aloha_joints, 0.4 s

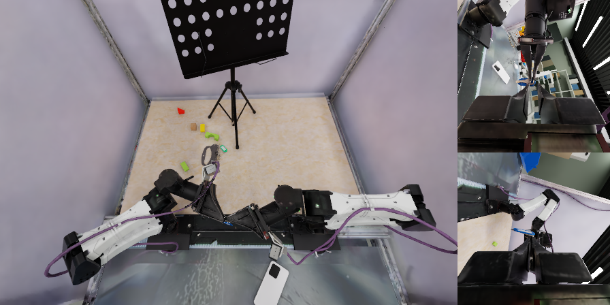R joints 85 49 35 -4 -27 -110, -18 30 262, -40 88 -26, -28 16 95, 4. L joints -48 35 19 20 63 -78, -5 65 264, -37 -93 3, -24 13 96, 17. Camera -111 19 860, 48 3 -87, 0 -100 -4
[-0.846, 0.604, 0.324, 0.346, 1.108, -1.353, 0.19, 1.488, 0.855, 0.615, -0.077, -0.475, -1.923, 0.04]

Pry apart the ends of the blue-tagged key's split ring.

[-0.848, 0.604, 0.324, 0.361, 1.085, -1.334, 0.19, 1.488, 0.855, 0.615, -0.077, -0.475, -1.923, 0.00]
